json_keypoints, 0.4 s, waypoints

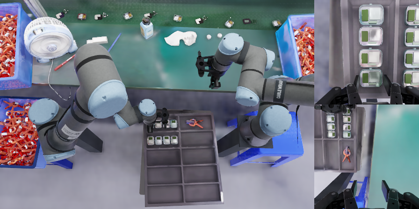R 206 -236 134, 0 1 -100, 100 7 0, 55. L 58 44 -155, 0 -3 -100, -100 -7 0, 54. Camera -266 11 1134, 32 0 -95, 4 -100 1
{"right": {"points": [206.6, -237.4, 254.2, 169.0, -239.1, 134.2, 243.7, -233.7, 134.2]}, "left": {"points": [58.1, 48.2, -34.6, 21.5, 41.7, -154.6, 95.4, 47.1, -154.5]}}

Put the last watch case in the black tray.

{"right": {"points": [206.5, -237.3, 254.5, 169.2, -238.8, 134.5, 243.6, -233.5, 134.5]}, "left": {"points": [57.5, 48.7, 50.7, 21.0, 42.3, -69.3, 94.8, 47.7, -69.2]}}
